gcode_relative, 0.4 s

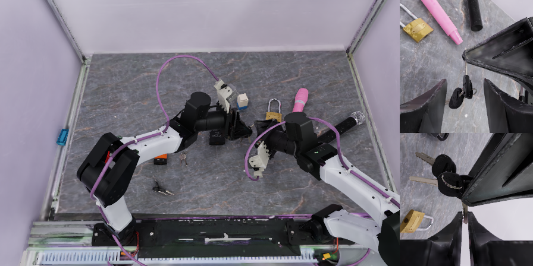R 300 -118 159, 52 67 -53, 31 43 85, 6. L 299 -81 160, 26 -92 -27, -81 -37 45, 43. Camera -160 37 979, 47 3 -88, 0 -100 -3

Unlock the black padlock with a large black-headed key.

T1 G91 G1 X-0.1 Y-0.1 Z-0.3 A0.0 B0.0 C0.0 S0.0
T2 G91 G1 X0.3 Y-0.3 Z-0.1 A0.0 B0.0 C0.0 S42.3
